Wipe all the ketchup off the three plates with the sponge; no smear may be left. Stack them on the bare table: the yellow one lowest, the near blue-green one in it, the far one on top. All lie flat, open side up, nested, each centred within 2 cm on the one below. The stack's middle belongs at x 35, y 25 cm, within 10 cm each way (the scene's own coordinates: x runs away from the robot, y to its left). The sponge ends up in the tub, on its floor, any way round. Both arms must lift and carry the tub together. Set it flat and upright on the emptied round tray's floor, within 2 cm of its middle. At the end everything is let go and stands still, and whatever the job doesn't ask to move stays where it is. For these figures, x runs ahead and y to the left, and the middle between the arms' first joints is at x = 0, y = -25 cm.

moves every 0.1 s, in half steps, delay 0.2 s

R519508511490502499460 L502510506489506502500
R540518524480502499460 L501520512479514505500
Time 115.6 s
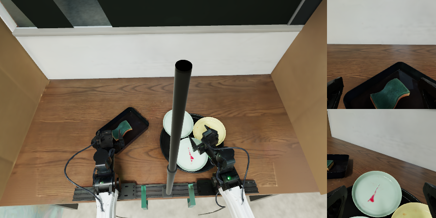C557 R541700350452507588586481548092 L435701350488512599599504511092

R570530540463502498460 L505532521462526508500
R581524545456496498470 L515522529458540513500
R584516550454488500483 L523510538457550515500
R583512555458482499500 L525512541456556517500
R590512562461482495500 L523514542456558517500
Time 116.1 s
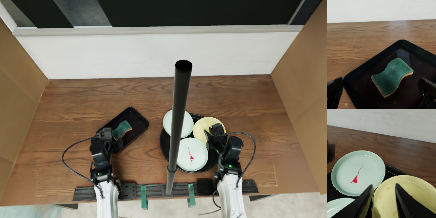C557 R560712359465538586592498539024 L433714353498544590600507499092

R600512570463486491500 L519520543456556517500
R606512576467488486500 L513518544457556519500
R612516577467492483500 L507518546459554518500
R598516564473494482500 L506520549460554520500
R584514550479496483500 L506520552462552518500
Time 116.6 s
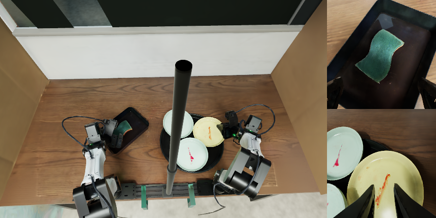C557 R580720370459568561590520538024 L436725357519579558594502466092

R553504529491496487500 L502514547472544516500
R532498519499498488500 L498510540481534515500
R517494510503498493500 L496500529493524512500
R512492511504498495500 L497494524500514507500
R511490509504498495500 L498490518503510505500
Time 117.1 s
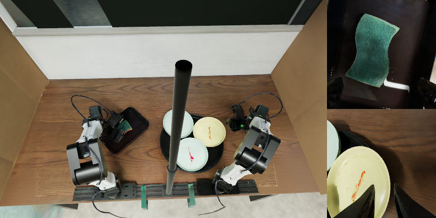C557 R589723375463576553591520536024 L437731363525592530583495444092

R511490509505498497500 L501488516504506502500
R508492509 L501488516506506501500
R506496506 L501490516506504501500
L502492513
L503496508
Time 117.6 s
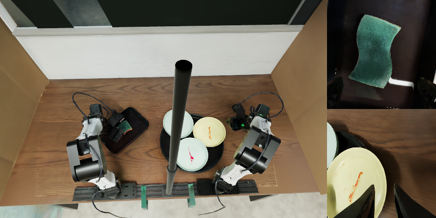C557 R590722376464576554591517537024 L436730364524592530581497442092

L502496506
L501498504
L501498504
hold
hold
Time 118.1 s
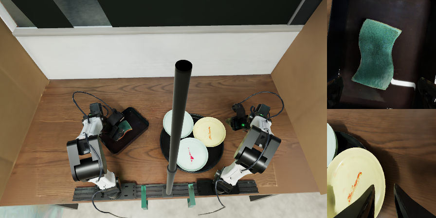C557 R591722376464576554591517537024 L436730365524592530581498441092

R492524503502500499500 L503522515500502500500
R487548506502500496500 L505546528
R477572498 L509564528
R468588485489500505500 L512568521
R468586485487502506500 L514566510
R473578485489502505500 L514568500492498498500
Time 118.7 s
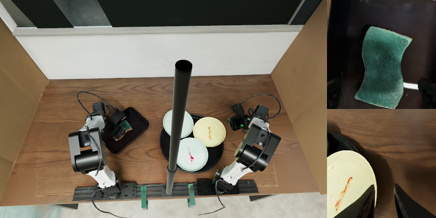C557 R591729380466574559591511539024 L437737372524591533579501439092

R476556482488504503500 L510552486491496497500
R479538480488504503500 L506536477489496498500
R482528481488504503500 L502522474490494499500
R483528478489502502500 L502518477493496500500
R484528480489502502500 L502518477493496500500
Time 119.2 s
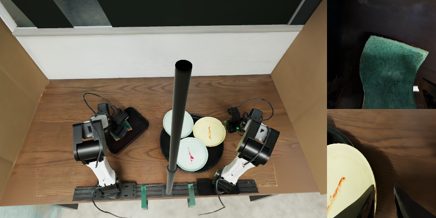C557 R590735380466573559591512539024 L439743375525591532579500438092

R483528478489502502500 L500518476493496500500
R484526480488502503500 L499514481493496500500
R484526480488502501500 L499508488
R490518485491502501500 L498504494
L499502496
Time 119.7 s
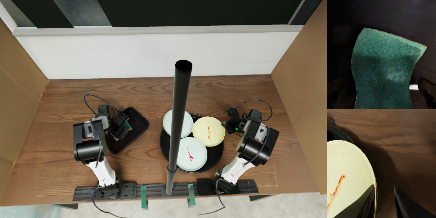C557 R587738378465575556591515538024 L439745373525592530580498439092

R502496503
R502494503
R502494503
R502494503
R503494505
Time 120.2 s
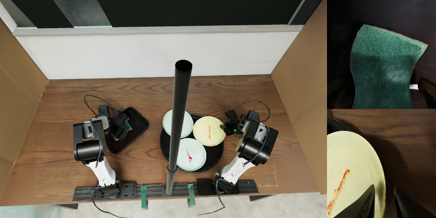C557 R587739377465576555592516537024 L439746372525592530580498440092

R503494505
R503494505
R501494504
R501494504
R501494504
R501494504
R501494504
R501494504
R501496504
R502496503
R502498503
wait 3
R500500500500500500477 L500500500502500499460
R500500500500500500476 L500500500502500499460
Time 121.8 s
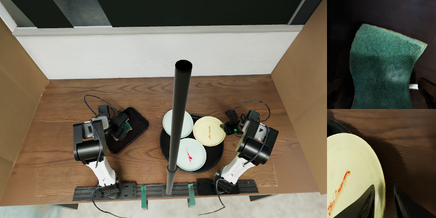C557 R587738378465576555592515537024 L439746372525592530580498440092

R500500500499500498494 L500500500500500500470
R501506494 L500500500500500500485
R502506496 L500500500502500499487
R504504495 L500500500500500500487
R504506495 L500500500500500500487
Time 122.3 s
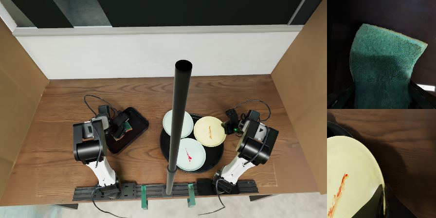C557 R587738378464575556592516537004 L439746372525592530580498440054

R502504496
R502504496
R502504496
R502504496
R502504496
R501504497
R501502497
R501504497
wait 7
R506496506 L502470499
R512488511 L503442498
R517478518500500500497 L505388511
R516470523501500504497 L506344537511500502490
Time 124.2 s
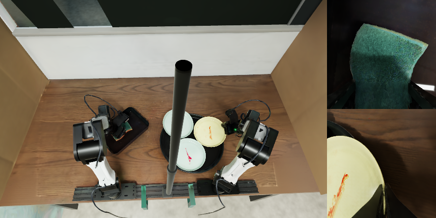C557 R587738378466577554592516536004 L440745369526593525580494440053

R507442529496504519497 L518358601519486504490
R497418531491510537497 L532396645518474505490
R454420560497514536497 L542442655506464501490
R411434586504516531497 L539474647496456501490
R366456595503516529497 L527484619496458501490
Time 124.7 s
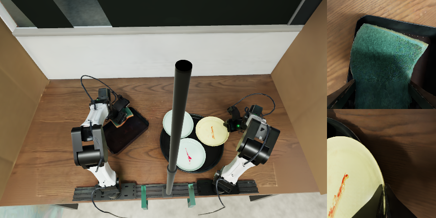C557 R589731379464581547592521533004 L445721388523591533583499445053

R351464598501518526497 L517482597498464501490
R354470595498524526497 L504484555499474503490
R357478591494526523497 L498490530501484504490
R359484595493526522497 L495494511499492503490
R360486596493526522497 L497496509
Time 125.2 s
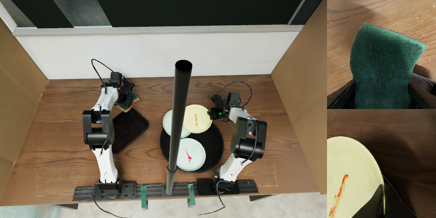C557 R560728397462578550591523534004 L450719405517592535592497461053

R359486599495524521497 L499496510
R359484599496524519497 L499496510
R358496598498522518497 L500498507
R357506596498522518497
R366530590497518517497
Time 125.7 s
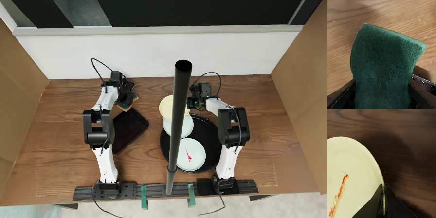C557 R532729414464578551593525527004 L449719406516592535593498463053

R373548583497516517497
R399550565496512515497
R421542551496510515497
R450512536498510516497
R469488526501508516497
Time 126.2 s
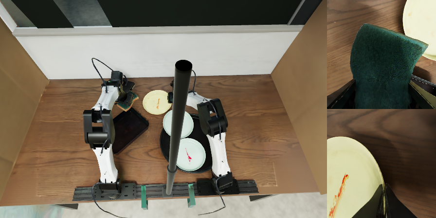C557 R509741428466579552594525523004 L449719406516592535593499463053

R476480518500506517497
R476480514500504517497
R476480514500502517497
R476484511500502517497
R478488510498502516497
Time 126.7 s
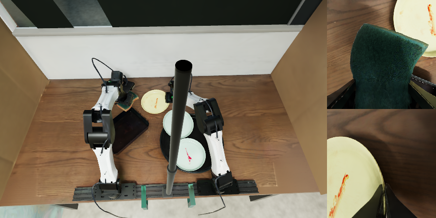C557 R508741430468578553595525521004 L449719406516592535593499463053

R482496502498500511497
R487500499497500507497
R492502498
R494500499
hold
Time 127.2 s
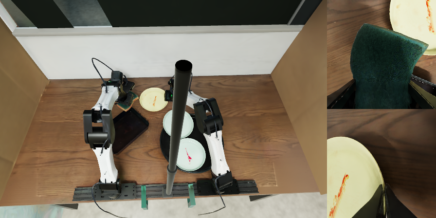C557 R506740431464576553593531519004 L449719406516592535593499463053

hold
hold
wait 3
R501508502499502503497 L522512512501502502490
R501516502498506504497 L546522525499506503490
R502526496495506503497 L583542548499510503490
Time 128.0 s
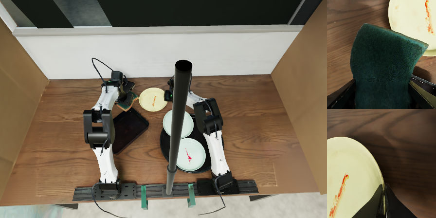C557 R505740432463576554593532519004 L450719406516592535593499462053

R504536492494504502497 L606554564502514503490
R504538492494502499497 L618562572502514503490
R505542489494502499497 L620562574503512505490
R507536488494502499497 L593556563503508505490
R507528486493502497497 L566556545501506504490
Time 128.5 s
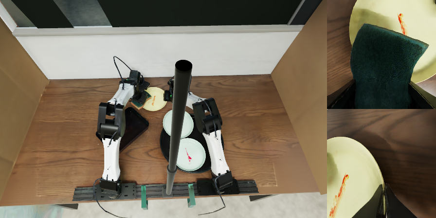C557 R505742433463574555593533518004 L474731419518593532587500451053

R508526483492502498497 L529558526
R508526483492502498497 L506560516
R508526483492500498497 L495562511
R509526484493500497497 L491566504
R507522486493500497497 L481560496496496501490
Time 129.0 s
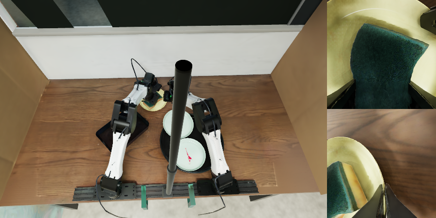C557 R505743433462574555593534517004 L484742426519592533585502447053

R507516488 L472552495490496499490
R502502496 L490540492489498502490
R502502496 L503534491490498507490
R502500496 L514534474493498507490
R502500496 L519532461498496508490
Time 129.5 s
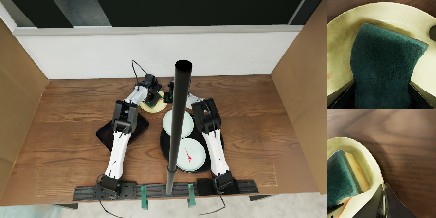C557 R505746432463576554593533517004 L485746427519592533585501447053

R502502496 L511534452499498506490
R502500496 L496534445497498502490
R502502496 L478534460489500498490
R502502496 L460536476485500496490
R502500496 L462536494481500496490
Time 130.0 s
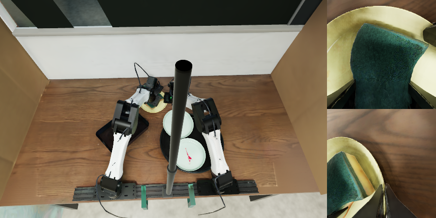C557 R505746432463576554593533517004 L486745426517590540586506449053

L465534509482500498490
L482534509485500503490
L497534499490500507490
L509534477496500508490
L515534461499500510490
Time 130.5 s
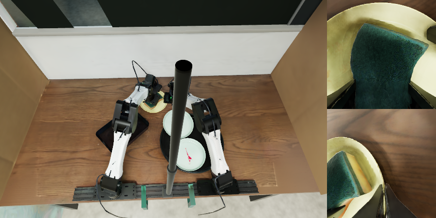C557 R505746432463576554593534516004 L486745427519592533586500448053

L504534452500498507490
L493534447495498503490
L474534462490500499490
L458534477486500497490
L473534482484500498490
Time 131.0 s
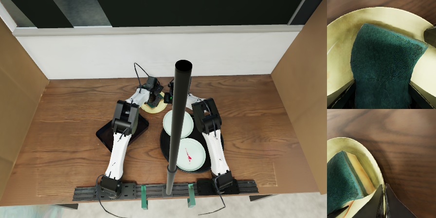C557 R506746431463576553593533516004 L487745425518590539586505449053

L486534483485502503490
L488496489489500505490
L488460489491500504490
R499498503 L474416491
R499496503 L464382497
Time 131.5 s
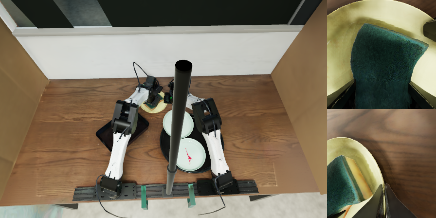C557 R506746431463576553593533516004 L485745422517594531586501449053

R499496503 L455364504509502499490
R499496503 L449348510515500497490
R499496503 L462372518520500494490
R499496503 L478408514517502493490
R499496503 L490444507511502495490
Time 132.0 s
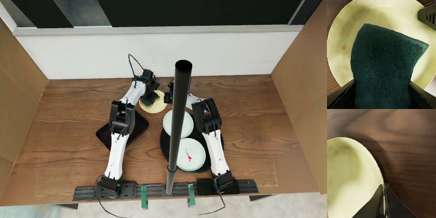C557 R506746431463576553593533516004 L479729420515595528586501449053

R499496503 L492462503507502496490
R499496503 L492462503508502497490
R499496503 L492462503508502497490
R499496503 L492462503508502497490
R499496503 L492468503506500498490
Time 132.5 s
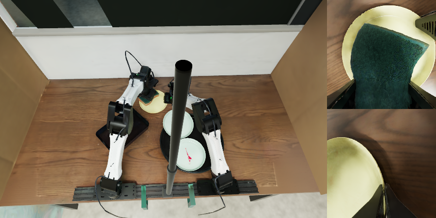C557 R506746431463576553593533516004 L479727421516594529586502448053

R499496503 L494482502
R499496503
R499496503 L502508499
R499496503 L500506500
R499496503 L500506500
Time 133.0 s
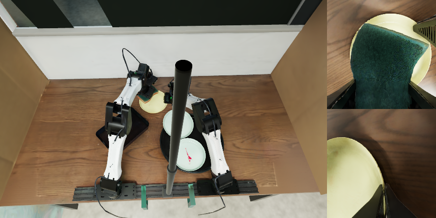C557 R506746431463576553593533516004 L478722421517593532586502448053

R499496503 L500506500
R499496503 L500506500
L500506500
L500506500
L500506500
L500506500
L500506500
L500506500
L500506500
L500504500
L500504500
L500504500
R498488504503500501514 L482502491499496498490
R499478506504500502511 L461500481499494498490
R501462512508500504507 L428496461498488497490
R502446518512500504500 L406474453502484496490
R496418519517500508500 L398458448506482494490
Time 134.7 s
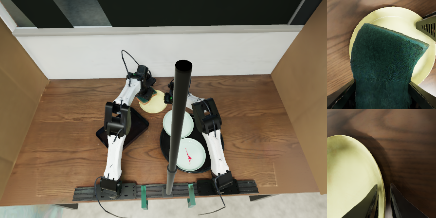C557 R506746430463577552593533516015 L473726418516594530587501451053

R494392523523500509500 L401456449508484494490
R494378523524500510500 L424468455506488494490
R495380521523500509500 L443480461502492496490
R512398489519494507500 L473488475
R531412460516490506500 L493490486
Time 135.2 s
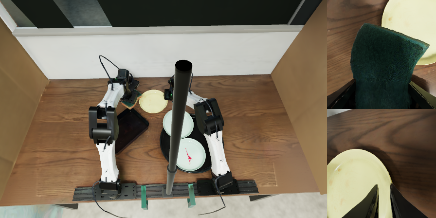C557 R505733433461572558592535519015 L452720410514593534593500463053

R560444417509482503500 L502490492
R579474389504478499500 L504488492
R589496370498472497500 L503488493
R585500365498468497500 L503488493
R582494363502466499500 L502490496
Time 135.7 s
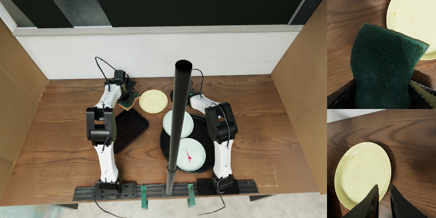C557 R517725415456570556590535527015 L451721408514593533593499464053

R579490360504464499500 L502494496
R575490358504462499500
R574492359504460499500
R573498362507458500500
R572502363510458501500
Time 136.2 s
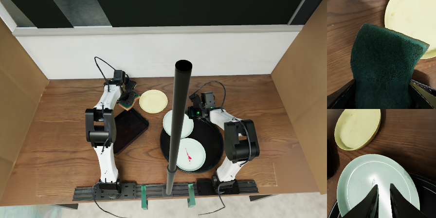C557 R537725386449574543585535540015 L452719408515593535593499463053

R568516368511458502500
R564526373513460501500
R547528401516464502500
R532524426519466499500
R513510462520474501500
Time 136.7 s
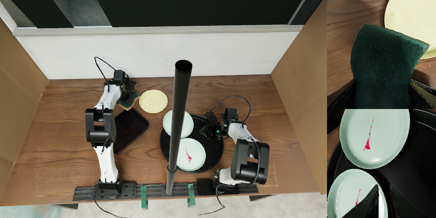C557 R554729358442576530577538552015 L452719408515593535593499463053

R501504480516482502500
R494500492511488502500
R493502493505494504500
R493502493503498505500
R493502493502500506500
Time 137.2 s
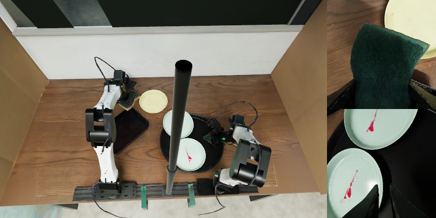C557 R557730354441575529571532563015 L452719408515593535593499463053

R494502492
R498500497
hold
hold
hold
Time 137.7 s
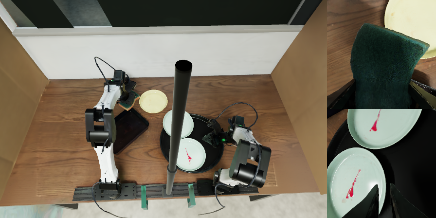C557 R556730353438573529570534563015 L452719408515593535593499463053

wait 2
R492520503499500496509
R483540504499500491509
R479554497496502493500
R478564488489502495500
R482566483486504497500
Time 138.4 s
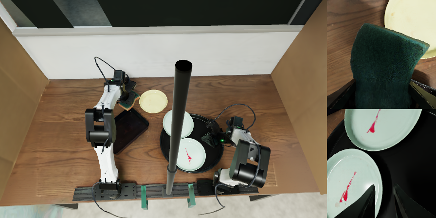C557 R554733355440573533570528566023 L452719408515593535593499463053

R484562484486504497500
R489542488487504499500
R493526490487504499500
R497514495492504498500
R498512497493502497500
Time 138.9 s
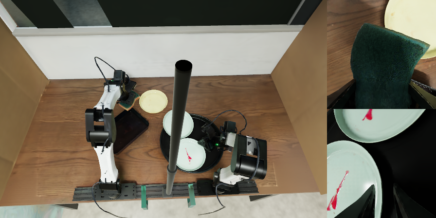C557 R552742353440574531570530565023 L452719408515593535593499463053

R498512497493502497500
R499510498493502497500
R501508497493502497500
R502506499
hold
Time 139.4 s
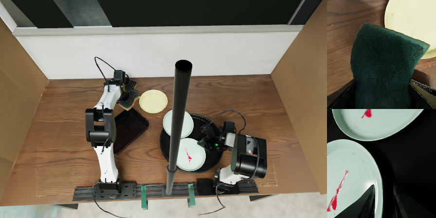C557 R551743352441575530571531563023 L452719408515593535593499463053

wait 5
R499498503
R499498503
R499498503
R501496504
R501496504
R501496504
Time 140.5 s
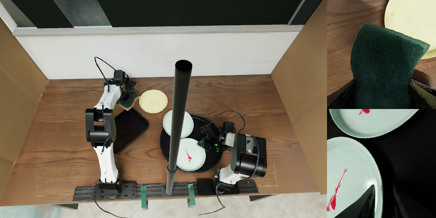C557 R551744352442576529572531562023 L452719408515593535593499463053

R501498504
hold
hold
R501498502501500502477
R500498500501500502477
R500500500500500500495
